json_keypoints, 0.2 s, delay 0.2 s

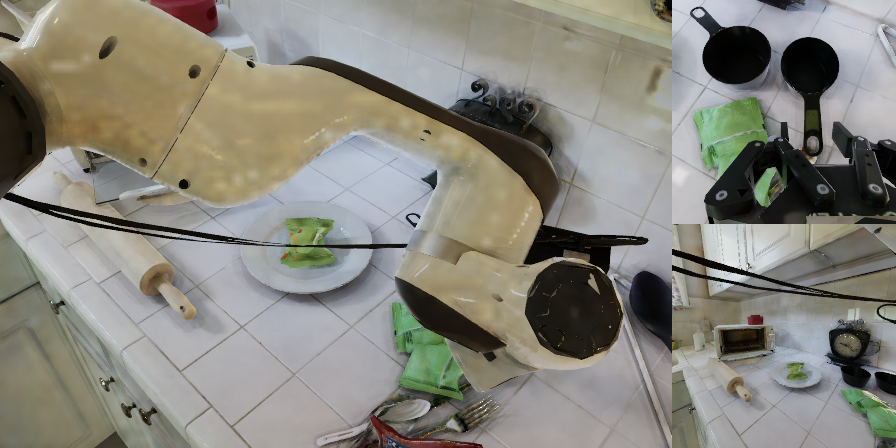R 627 -462 65, 56 22 -80, 33 -94 -2, 54. Camera 124 -555 659, 59 45 -67, 60 -80 0
{"arm": {"points": [560.4, -488.3, 161.1, 614.8, -427.8, 65.5, 639.3, -497.2, 63.8]}}

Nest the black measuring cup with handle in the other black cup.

{"arm": {"points": [579.3, -486.1, 143.9, 637.9, -428.1, 49.2, 660.7, -498.7, 49.1]}}
